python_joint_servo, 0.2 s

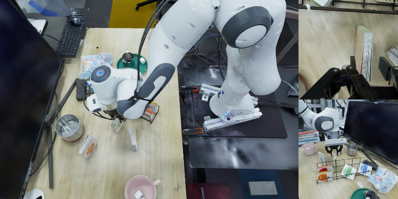R joints 19 18 -7 -128 5 146 -59, 529 113 104, -3 -1 -100, -92 40 2, 44. Camera 367 506 972, 2 -50 -87, -100 -3 0
arm.servo_j([0.338, 0.322, -0.122, -2.236, 0.089, 2.540, -1.034])
arm.gripper.move(0.044)

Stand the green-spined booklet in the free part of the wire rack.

arm.servo_j([0.329, 0.333, -0.108, -2.257, 0.114, 2.603, -1.061])
